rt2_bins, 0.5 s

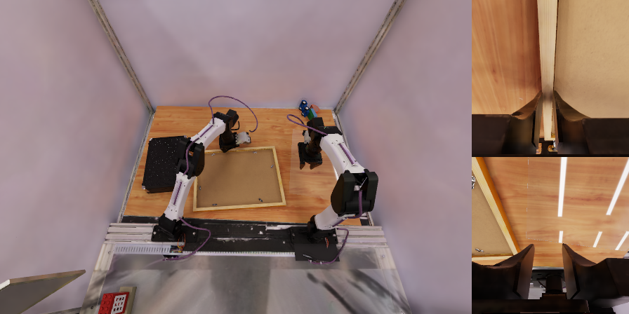R 285 -287 121, 16 1 -99, 0 -100 -1, 42. L 436 97 25, 2 -16 -99, -100 -7 -1, 14. Camera -167 14 959, 51 2 -86, 1 -100 -2

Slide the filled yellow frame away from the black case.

0 128 128 128 128 128 128 139 128 128 119 127 136 128 255
